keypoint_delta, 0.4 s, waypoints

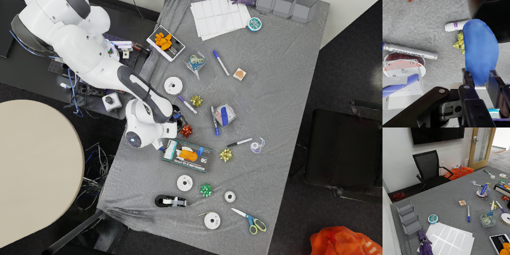R -63 1143 202, 44 81 40, -58 -9 81, 21. Camera 1312, 0 99 12, 100 0 0

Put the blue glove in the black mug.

R476495521496492523517498487
